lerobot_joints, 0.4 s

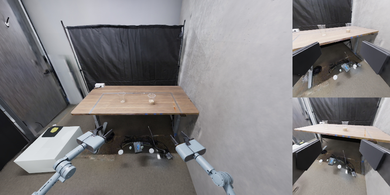R joints 96 -76 -96 -101 43 25 -29, 541 -234 135, 92 34 -21, 35 -94 0, 88. L joints -83 -73 112 -116 -5 20 -6, 589 298 136, 89 -41 -20, -42 -91 0, 88. Base. Camera 69 2 749, 85 -1 -52, 0 -100 2
{"right_j1.pos": 95.8, "right_j2.pos": -76.1, "right_j3.pos": -96.0, "right_j4.pos": -101.3, "right_j5.pos": 42.8, "right_j6.pos": 24.5, "right_j7.pos": -28.8, "right_grip.pos": 100, "left_j1.pos": -83.2, "left_j2.pos": -73.1, "left_j3.pos": 111.6, "left_j4.pos": -116.0, "left_j5.pos": -4.9, "left_j6.pos": 19.6, "left_j7.pos": -6.1, "left_grip.pos": 100, "forward.pos": 0.0, "left.pos": 0.0, "turn_left.pos": 0.0}

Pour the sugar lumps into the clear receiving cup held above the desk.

{"right_j1.pos": 95.8, "right_j2.pos": -76.1, "right_j3.pos": -96.0, "right_j4.pos": -101.3, "right_j5.pos": 42.8, "right_j6.pos": 24.5, "right_j7.pos": -28.8, "right_grip.pos": 100, "left_j1.pos": -83.3, "left_j2.pos": -73.1, "left_j3.pos": 111.6, "left_j4.pos": -116.0, "left_j5.pos": -4.9, "left_j6.pos": 19.6, "left_j7.pos": -6.0, "left_grip.pos": 100, "forward.pos": 18.8, "left.pos": 5.0, "turn_left.pos": 0.0}
